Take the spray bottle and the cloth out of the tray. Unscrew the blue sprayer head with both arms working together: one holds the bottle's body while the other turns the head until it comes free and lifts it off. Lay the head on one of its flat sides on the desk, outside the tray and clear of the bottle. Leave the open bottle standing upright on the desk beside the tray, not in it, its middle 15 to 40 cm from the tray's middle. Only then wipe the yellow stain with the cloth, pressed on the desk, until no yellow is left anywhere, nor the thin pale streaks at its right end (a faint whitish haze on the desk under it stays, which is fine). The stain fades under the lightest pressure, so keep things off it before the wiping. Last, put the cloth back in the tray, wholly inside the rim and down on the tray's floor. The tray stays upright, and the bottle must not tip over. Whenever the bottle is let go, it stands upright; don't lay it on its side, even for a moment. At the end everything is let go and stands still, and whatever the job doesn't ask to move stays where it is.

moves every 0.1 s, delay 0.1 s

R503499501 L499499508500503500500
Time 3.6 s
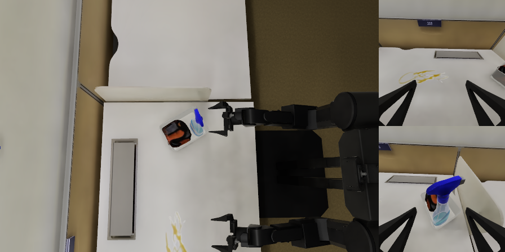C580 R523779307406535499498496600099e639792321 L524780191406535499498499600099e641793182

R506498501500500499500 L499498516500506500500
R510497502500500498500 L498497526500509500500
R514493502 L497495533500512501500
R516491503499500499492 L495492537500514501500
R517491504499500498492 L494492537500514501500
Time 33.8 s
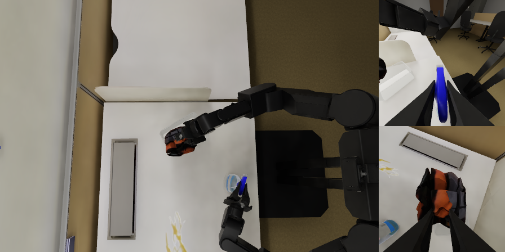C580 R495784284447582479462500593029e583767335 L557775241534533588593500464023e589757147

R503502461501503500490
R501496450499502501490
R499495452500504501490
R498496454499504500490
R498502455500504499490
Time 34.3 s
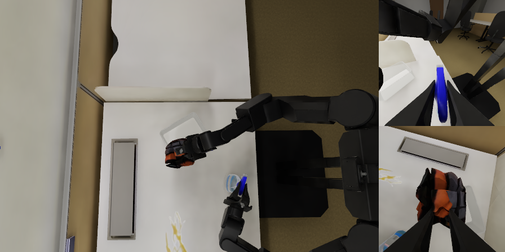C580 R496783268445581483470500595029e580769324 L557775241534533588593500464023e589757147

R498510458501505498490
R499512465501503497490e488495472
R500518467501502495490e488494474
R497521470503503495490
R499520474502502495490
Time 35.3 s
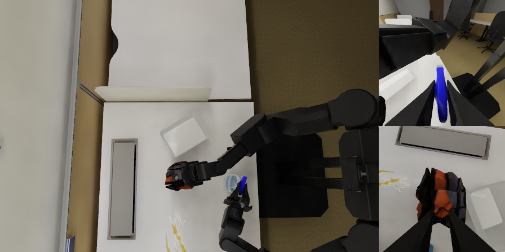C580 R495801246454588490480501598029e574768303 L557775241534533588593500464023e589757147

R501528488503500495490
R504527488502499495490
R502524489502499496490
R503525492502500496490
R502517492501499497490
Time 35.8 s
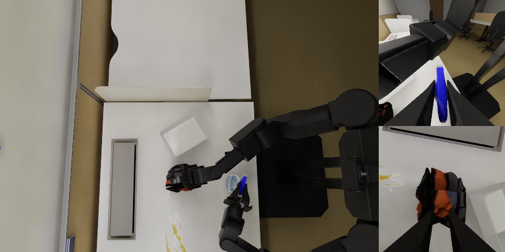C580 R495813243459591492480500598029e573767298 L557775241534533588593500464023e589757147

R502513494e494494495
R502512494e494494496
R499510499504499500490
R499510500
R499508500
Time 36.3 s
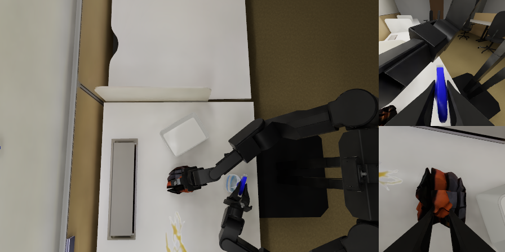C580 R495818243460591491480500598029e572766297 L557775241534533588593500464023e589757147

R501507497
R502509496
R502511495
R503509495e495494496
R504508495e495495497
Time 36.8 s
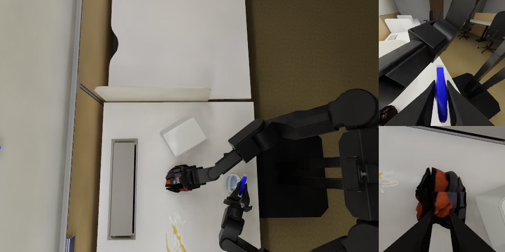C580 R494819242459591490480502598029e572766297 L557775241534533588593500464023e589757147

R504508500503499499490
R503508503
R503507502
R502506501
R502507502
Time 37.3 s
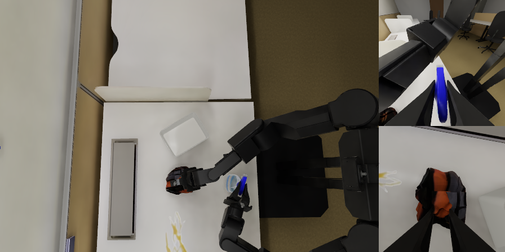C580 R494820241459591490479501598029e571765296 L557775241534533588593500464023e589757147

R502506502
R503505501
R503504500
R502503500
R502503500
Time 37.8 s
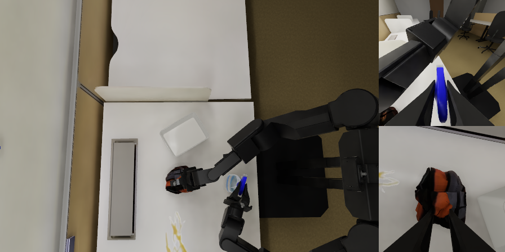C580 R494820242459591492479500598029e571764296 L557775241534533588593500464023e589757147

R502503500
R502502500
R502502500
R502502500
R502502500
R501502500
R501502500
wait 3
R501501500500500499537
R501501500500500499537
R500501500500500500532
R499500501500500500511
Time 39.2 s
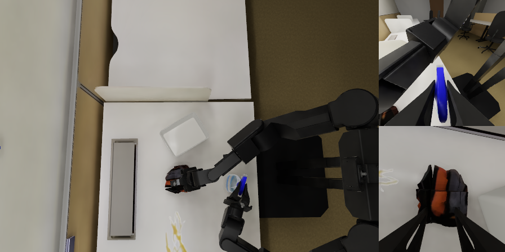C580 R495821242460591492479500598063e571764296 L557775241534533588593500464023e589757147

hold
hold
hold
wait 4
R500494500
R500489500
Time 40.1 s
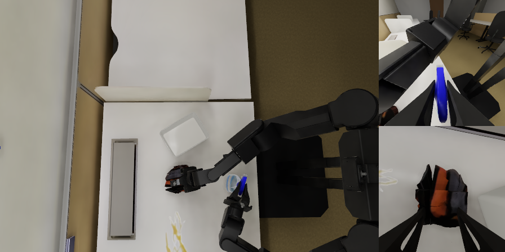C580 R496821242462592492480500598063e571765296 L557775241534533588593500464023e589757147

R499481499
R497474500499499504500
R496466507498498507500
R498460511498498509500
R501456518497497511500
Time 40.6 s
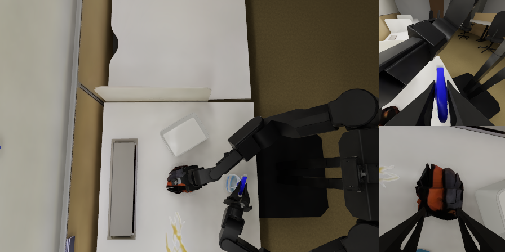C580 R498815246462592494480499598064e572765303 L557775241534533588593500464023e589757147

R505454521496496512500e507503543
R509453528496496514500e512504549
R512454532496495514500
R517461528495494514500
R518466524494493515500
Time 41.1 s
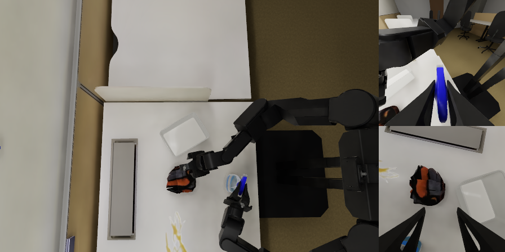C580 R505802262449585487474499597064e580769324 L557775241534533588593500464023e589757147

R513471516495494512500
R516475516494493512506
R519475515492491515506
R529485518492490515508
R531491517493489515505
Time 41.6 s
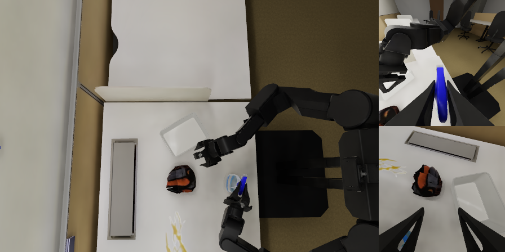C580 R516800271437572471460502592072e595771342 L557775241534533588593500464023e589757147

R531493510492487514508
R531493507492486515506
R530495509492487515508
R531498509492487513506
R529498508493488513507e530490524
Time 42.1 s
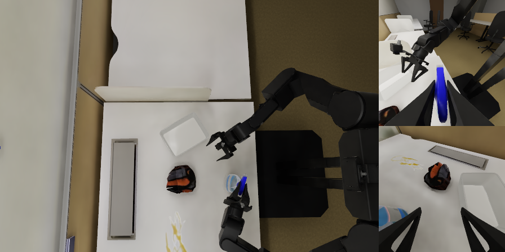C580 R533805274434552446438504579083e613770357 L557775241534533588593500464023e589757147

R527498505493488513505e525490520
R523500501492487511505
R520505502493487510500
R515507501494487509500
R519512494494485506500
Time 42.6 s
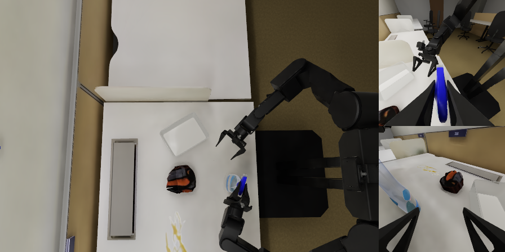C580 R544807273441532425422503563088e619766363 L557775241534533588593500464023e589757147

R516510489493485506500
R511508488493485506500
R506504485492485507500
R504502482492486508500
R500498484494491505500
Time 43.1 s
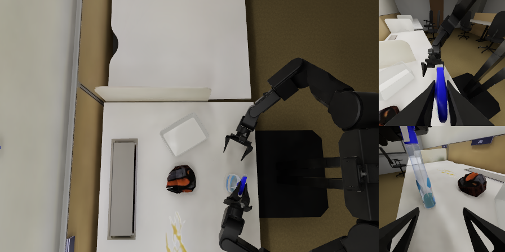C580 R554815268462517409408504539088e616766362 L557775241534533588593500464023e589757147

R501497485494492504500
R502495486493490506500
R500497484495491505500
R499495485495493504500
R499492487495493505500
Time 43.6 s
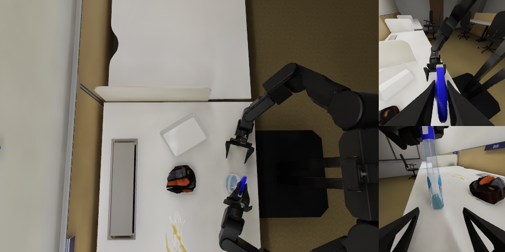C580 R558818264474508404404504526088e610768358 L557775241534533588593500464023e589757147

R499494488496494505500
R497492488496495504500
R498492487496495504500
R498492487496494504500
R498491489496495504500
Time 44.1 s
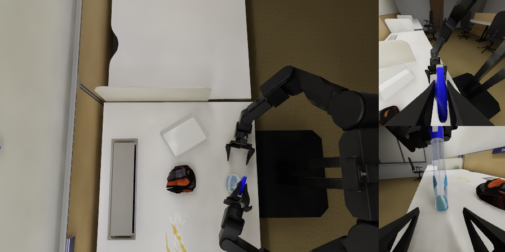C580 R561820262482503402402503518088e608769355 L557775241534533588593500464023e589757147

R495490491498497504500
R495489492498498503500
R494488492498498503500
R494488492498498503500
R494487492497499504500
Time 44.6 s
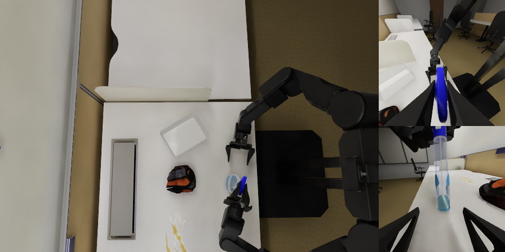C580 R560820261484503401401503517088e606770354 L557775241534533588593500464023e589757147

R495487492497499504500
R497489493498498502500
R498492496
R498493497
R501496497
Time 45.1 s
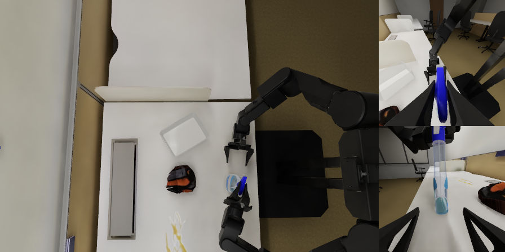C580 R559818260484502401401501516088e605769354 L557775241534533588593500464023e589757147

R501497498
R501498498
hold
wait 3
R499500495
R499500489
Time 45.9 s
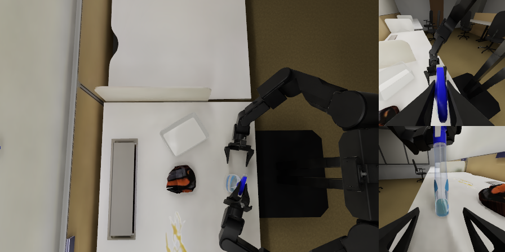C580 R559818259485501401401501515088e605770352 L557775241534533588593500464023e589757147

R498499480
R497499475
R495499470500500501493
R494500469500501500493 Le496492496
R494501471500500500488 Le496491495
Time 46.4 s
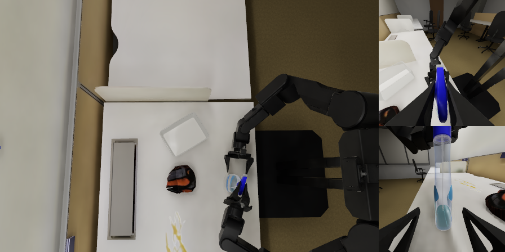C580 R558816244486500401401500514079e602774345 L557775241534532588594500465023e588756147

R495502474500500499492 L502502499
R493506482502501499488
R494508487502501499492
R496508493502501499492
R496508496 Le497492495
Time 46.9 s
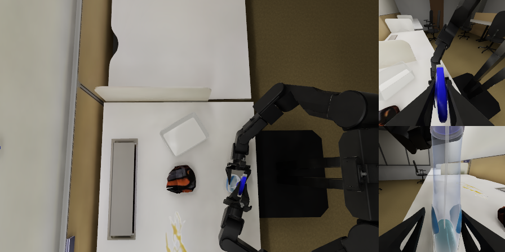C580 R557815234486499401401500514063e600777339 L557775241534534588593500464023e587755146

R496507500501501499460 Le497492495
R498507501501501499460 L503502499
R501508502502500499460
R502508502501500499460
R502507502501500498460
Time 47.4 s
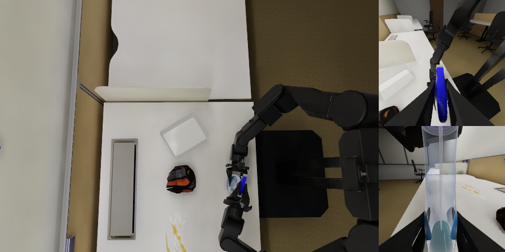C580 R556815234485499401401499515044e599777337 L557775241534533588593500464023e587753145

R502508502501500498460
R502507501
R501507501
R501506502
R501506502
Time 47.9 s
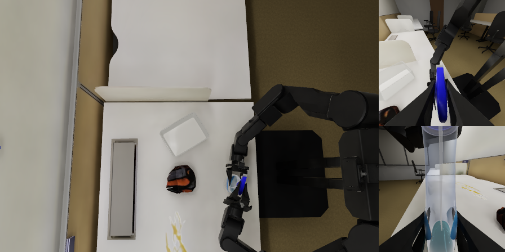C580 R555815234485499401401499515044e599777337 L557775241534533588593500465023e587753145

R501505502502502499490 L500500500500497501490
R500505502502503499490 L500499500500494501490
R502505501501504500490 L501498500500489500490
R503505502501506500490 L501498501501485499490
R504504502501507499490 L502497500502483499490
